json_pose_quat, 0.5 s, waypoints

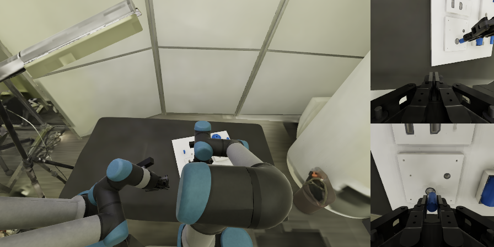R 345 -159 68, -33 -2 -94, 21 -98 -5, 15. L 232 18 153, 12 -52 -85, 19 -83 53, 1. Camera -89 -55 959, 66 -2 -75, -1 -100 2
{"right": {"position": [0.345, -0.159, 0.068], "rotation": [0.008, -0.980, -0.108, 0.169], "gripper": 0.015}, "left": {"position": [0.232, 0.018, 0.153], "rotation": [0.274, 0.955, 0.108, 0.033], "gripper": 0.001}}

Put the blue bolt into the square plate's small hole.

{"right": {"position": [0.341, -0.155, 0.060], "rotation": [0.011, -0.978, -0.108, 0.179], "gripper": 0.000}, "left": {"rotation": [0.275, 0.955, 0.109, 0.032], "gripper": 0.000}}
